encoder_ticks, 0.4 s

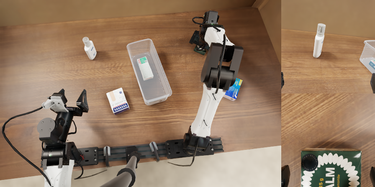R joints -15 133 101 -33 9 17, 514 -412 28, 35 -24 -90, -57 -82 0, 89. L joints 0 2 0 -4 12 -9, 241 214 175, 97 -21 -11, -19 -96 19, 95. Camera -39 -44 858, 35 -2 -94, -8 -100 -1
1874,3566,3197,1672,2146,2246,89,2052,2067,2048,2000,2189,1946,95

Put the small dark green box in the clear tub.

1874,3567,3177,1685,2143,2247,90,2052,2067,2048,2000,2189,1946,95
